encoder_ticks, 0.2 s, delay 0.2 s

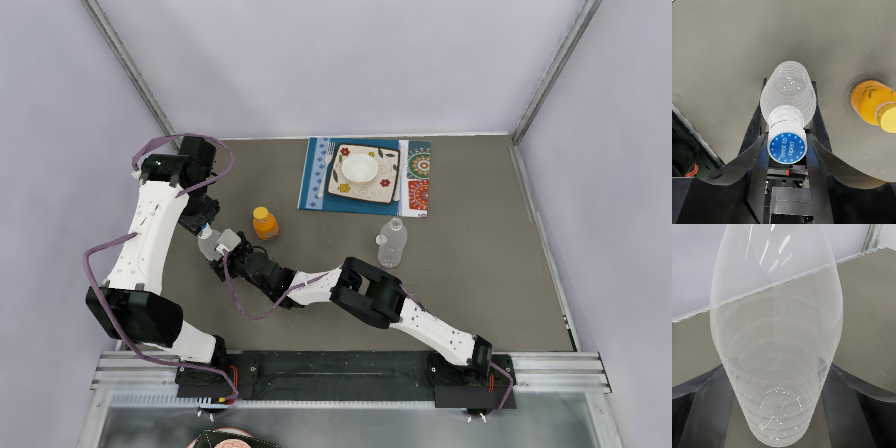R joints 69 148 100 48 12 -1, 282 328 91, 54 84 1, 84 -54 1, 63. L joints -6 89 95 -86 -26 -63, 283 324 231, 20 42 -88, 86 -50 -5, 29. Camera -141 -25 964, 50 4 -87, 1 -100 -4
2835,3727,3185,2597,2181,2034,63,1982,3059,3134,1067,1749,1336,29

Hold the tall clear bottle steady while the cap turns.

2835,3726,3185,2595,2181,2033,59,1991,3045,3134,1076,1764,1346,23
